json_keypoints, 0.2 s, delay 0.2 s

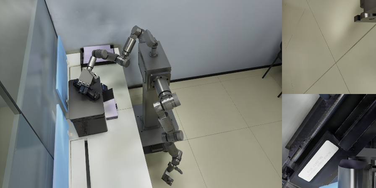R 542 -21 294, 15 -21 -97, -80 -60 1, 40, tips -59 -70 134, -73 -122 139, -45 -133 135, -5 -90 65. L -88 617 -340, -84 43 -33, 47 29 -83, 123, tips -62 49 146, -92 187 128, -70 213 122, -11 105 32. Base. Camera 375 1269 1636, -14 -64 -76, -98 21 0
{"right": {"points": [523.9, 3.7, 409.7, 565.9, -3.5, 293.5, 517.6, -39.5, 293.9], "thumb": [-59.1, -69.6, 133.5], "index": [-72.5, -121.7, 139.4], "middle": [-45.3, -133.4, 134.8], "ring": [-5.4, -90.2, 64.9]}, "left": {"points": [12.9, 565.0, -300.3, -54.2, 637.5, -399.2, -121.8, 596.3, -280.0], "thumb": [-61.5, 49.2, 146.1], "index": [-91.7, 187.1, 127.6], "middle": [-70.1, 213.3, 121.9], "ring": [-11.1, 104.8, 32.5]}, "base": [0.0, 0.0, 0.000]}

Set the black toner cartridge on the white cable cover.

{"right": {"points": [525.9, -23.4, 458.9, 552.0, -42.6, 342.9, 536.0, -54.5, 343.0], "thumb": [-59.3, -69.9, 133.5], "index": [-72.2, -121.1, 139.1], "middle": [-45.1, -133.1, 134.6], "ring": [-5.4, -90.2, 64.8]}, "left": {"points": [12.9, 565.0, -300.2, -54.0, 637.6, -399.3, -121.9, 596.2, -279.7], "thumb": [-61.6, 49.3, 146.1], "index": [-91.8, 187.4, 127.5], "ring": [-11.1, 104.8, 32.3]}, "base": [0.0, 0.0, 0.001]}
